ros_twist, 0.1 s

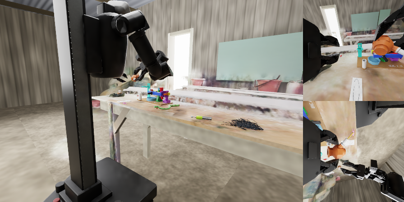R 368 113 213, -8 74 -67, 25 66 70, 58. L 411 284 195, 88 -15 -45, -44 10 -89, 28. Camera -577 -840 258, 76 62 -18, 63 -77 0

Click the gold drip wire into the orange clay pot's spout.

right_twist: {linear: {x: 0.000, y: 0.000, z: 0.000}, angular: {x: 0.00, y: 0.00, z: 0.00}}
right_gripper: {position: 0.044}
left_twist: {linear: {x: 0.061, y: -0.009, z: -0.002}, angular: {x: -0.03, y: 0.02, z: 0.15}}
left_gripper: {position: 0.029}
